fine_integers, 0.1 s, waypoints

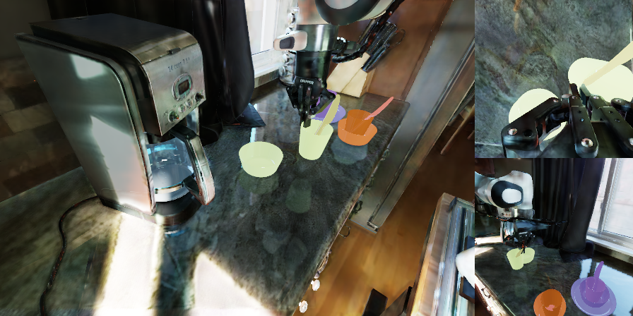R 472 25 139, -10 3 -99, -97 24 11, 3. Camera 256 535 420, 52 -60 -61, -75 -66 1
47151,2517,13859,18976,-24201,-1360,291

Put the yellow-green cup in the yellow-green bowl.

54492,8039,16444,18623,-24256,-1645,0
